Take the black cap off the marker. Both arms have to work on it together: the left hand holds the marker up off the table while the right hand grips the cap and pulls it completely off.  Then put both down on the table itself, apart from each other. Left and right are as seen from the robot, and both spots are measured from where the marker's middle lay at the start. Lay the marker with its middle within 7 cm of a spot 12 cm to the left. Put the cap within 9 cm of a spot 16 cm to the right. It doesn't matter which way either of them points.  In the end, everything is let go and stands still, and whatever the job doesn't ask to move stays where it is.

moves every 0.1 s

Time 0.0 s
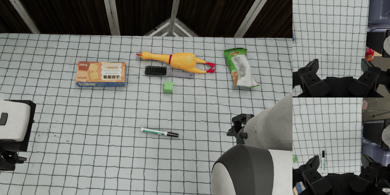C568 R553637271498600498494498400085e547552155 L427637279501600501499501400085e423552160

R498507504500500502462 L512508504500500499462
R496514509500500503462 L523515507500501498462
R495520512501500504465 L532522511500501497466
R494520513501501504473 L531521511500501497476
R494517511501501505482 L528518511500501496486
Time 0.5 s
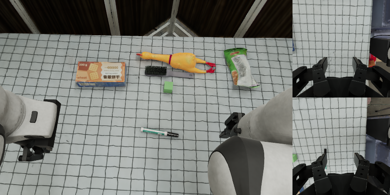C568 R551645276493600499493499400051e548550160 L439644282505600501497501400049e422550167

R495518511500500505491 L529519510499501496500
R495518511500500505500 L529520510499500497500
R495518511501500504500 L530520511500500497500
R494518511501500504500 L530519511500501497500
R494519511501500504500 L529520510500501497500
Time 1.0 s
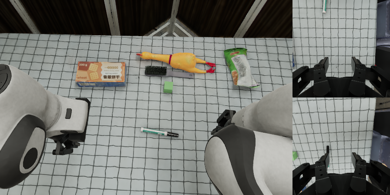C568 R548654281486599500493499400046e550547170 L454654287511599500496500400047e423546179

R494519511500501505500 L529520510500501497500
R494518511501501505500 L530520510500501496500
R494517511501500505500 L529520510500501496500
R495518511501500504500 L528521511500501497500
R495519511500500504500 L529522510500501497500
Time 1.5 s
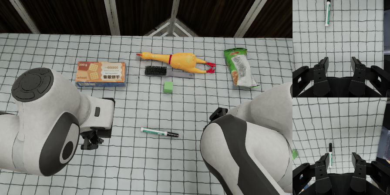C568 R546663286478598501492499400046e551545181 L468665291516599499494500400047e426544194

R494518511500500504500 L529521510499500497500
R494517511501500505500 L528521510499500497500
R494518511501501505500 L529522510500501497500
R494519510501501505500 L529523509500501496500
R494519511500500504500 L528523509500501496500
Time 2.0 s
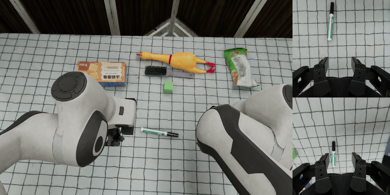C568 R543672291471596502491499400046e552544193 L483676295521598498492500400047e432546210

R493518511501500504500 L527523510500501496500
R494518510501500504500 L527523509500501497500
R494519509501501504500 L527524508500501497500
R494520509500501504500 L526525508500501497500
R494519510500500503500 L525526508
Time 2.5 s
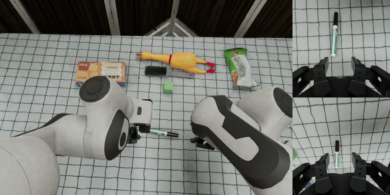C568 R540682295465593503490499400046e550546205 L496688298526597498490500400047e439551224

R494517508501500502500 L522524507500500498500
R496511505 L515515505
R496509503 L510513503
R496509503 L508513502
R496510503 L510516502
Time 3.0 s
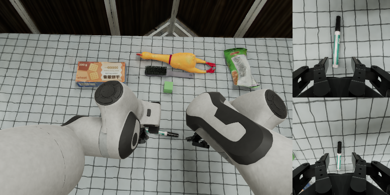C568 R538688297463593504490500400046e549547212 L502697300527596498490500400047e443555233

R497509502 L508514502
R498505502 L506509502
R498504502 L505507502
R498505502 L505507502
R498506502 L505508501
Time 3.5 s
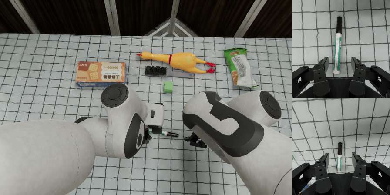C568 R537690297463593504490500400046e548548215 L504701301527596498490500400047e445558237

R498505502 L505508501
R498504502 L505507501
R499502501 L503504501
hold
hold
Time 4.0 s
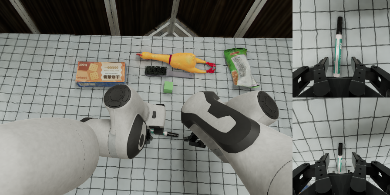C568 R537691298463593504490500400046e547549217 L506703301527596498490500400047e446560239

hold
L502505501500501500500
L503509502500503500500
L503511503500503500500
L501509503500502500500
L501507502500502500500
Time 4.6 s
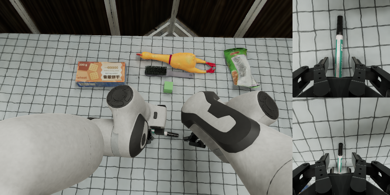C568 R537691298463593504490500400046e547549217 L507707301527596497487500401047e448562241

L501507502500502500500
L502508502500502500500
L501506502
L500503501
hold
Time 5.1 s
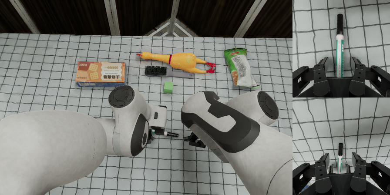C568 R537691298463593504490500400046e547549217 L508709302527596496485500401047e448564244

hold
hold
R497501500 L499500500500501500460
R494501500500501501500 L499500500500501500460
R492501501500502500500 L500500500500500500460
R492501501500502500500 L500500499500500500467
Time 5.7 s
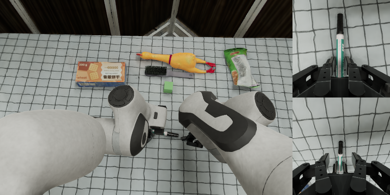C568 R534692298463593504489500401046e547549217 L507709302527596496485500401019e448564244

R492501500500502500500 L500500499500500500478
R492501500500502500500 L500500500500500500485
R494501500500502500500 L500492500500500500485
R493500500500502500500 L500484500500500500485
R493501500500502500500 L499476499
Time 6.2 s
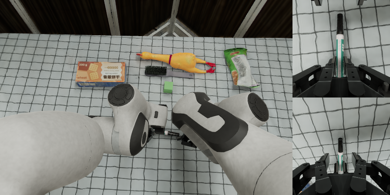C568 R531692298463593505486500401046e546549218 L508707302528596496485500401015e447563242

R494501500500502499500 L498476499
R495501499 L499481499
R498500499 L500490500
R499500500 L500492500
R498499500 L499492500
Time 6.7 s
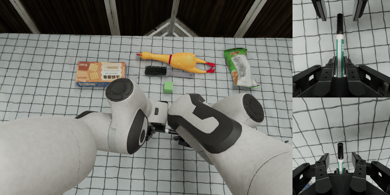C568 R529692299463593506484500401046e545549218 L507698302527596496485500401015e445558237

R498500500 L500489500
R497500500 L500489499
L500492499
R498500500 L499492500
L499491500
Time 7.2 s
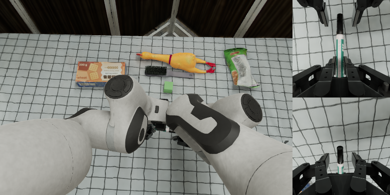C568 R528692299463593506484500401046e545549218 L507694302528596496485500401015e444556234

R498500500 L500494500
L500497499
hold
hold
hold
hold
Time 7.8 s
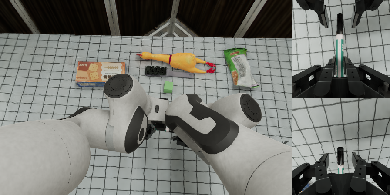C568 R527693299463593506484500401046e545549218 L507693302527596496484500401015e444556233

R500500500500501500460
R500500500500501500460
R500500500500500500460
R501500499500500500465
R501500499500500500474
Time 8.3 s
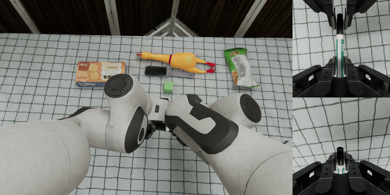C568 R527693299464593506484500401017e545549218 L507693302527596496485500401015e444556233

R501500500500500500483
R505500499500500500485 L496500501
R508500499500500500485 L492500502
R516500497500500500485 L484500503
R521499496 L478500503
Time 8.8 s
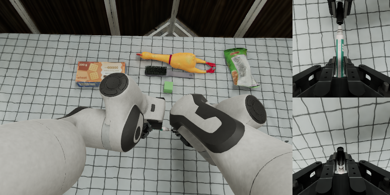C568 R530693298464593507483501401014e545549218 L504693303527596496485500401015e443555233

R524500497 L475501501
R526502499 L472502499
R529508503 L467508497
R530512505 L466511496
R519509505 L478509496
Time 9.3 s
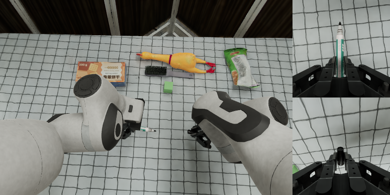C568 R546696298464593506483500401014e549550221 L488696302527596496485500401015e438554232

R514511505 L483512496
R511512505 L485513497
R515516505 L481517496
R511510504 L488511499
R503507503 L498509500
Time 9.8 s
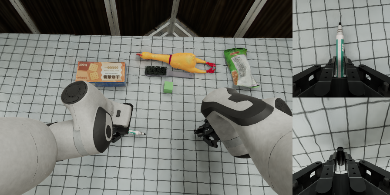C568 R552702300464593506484500401014e550554228 L480702301527596496485500401015e437555235

R500508502 L500511500
R502512501 L497514500
R503510502 L497512501
R501506502 L499508501
R501505502 L499508500
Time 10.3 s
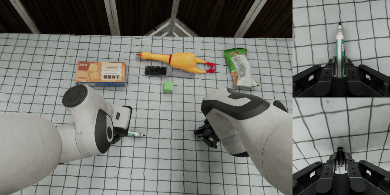C568 R553706300464593506484500401014e550556232 L479706300527596496485500401015e437557238

R501506502 L498509500
R502507502 L498508500
R501505502 L499506501
R500502502 L500503501
L501502501
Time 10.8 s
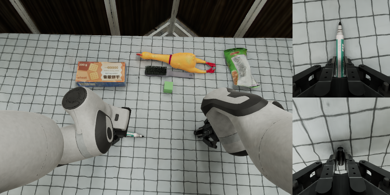C568 R553708300464593506484500401014e550557234 L478709300527596496485500401015e437558240

hold
hold
hold
hold
hold
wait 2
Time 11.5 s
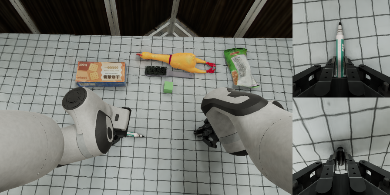C568 R553708300464593506484500401014e550557234 L478709300527596496485500401015e437558240

R500500500500500500532 L500500500500500500532
R500500500500500500532 L500500500500500500532
R500499500500500500532 L500500500500500500531
R500499500500500500524 L500499501500500500522
R502491499500500500515 L499490500500500500512
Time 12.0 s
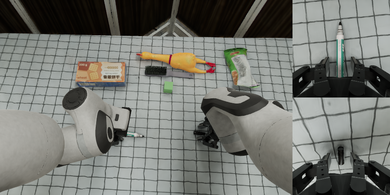C568 R553708301464593507484500401043e550556232 L478709301527596496485500401046e437558239

R503483499499500500507 L497482500
R506466497 L494464499
R508455497 L492454499
R509451496 L492450498
R509454495 L493454498
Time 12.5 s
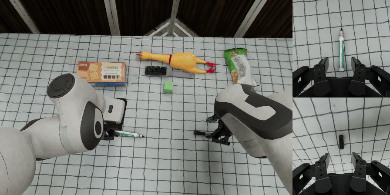C568 R556691301463593507483501401046e552550219 L476692301528596497485501401047e434550226

R505476496 L495476498
R502494497 L497493498
R500506498 L499504498
R500503500 L499502499
R499498501 L500498500
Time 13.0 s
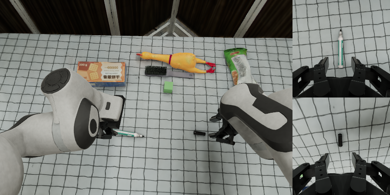C568 R558685300464593506484500401046e553548214 L475686301528596496485500401047e433548221

hold
hold
hold
hold
hold
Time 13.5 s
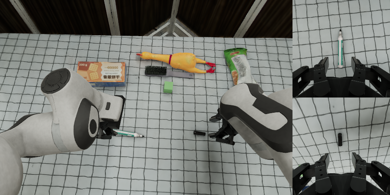C568 R558685300463593506484500401046e553548214 L475686301527596496484500401047e433548221

hold
hold
hold
hold
hold
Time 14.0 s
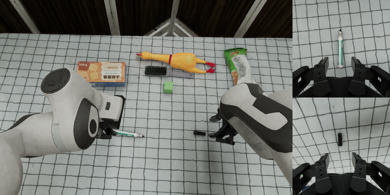C568 R558685300463593506484500401046e553548213 L475686301527596496485500401047e433548221

hold
hold
hold
hold
hold
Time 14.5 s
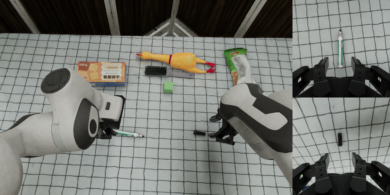C568 R558685300463593506484500401046e553548213 L475686301527596496485500401047e433548221

done
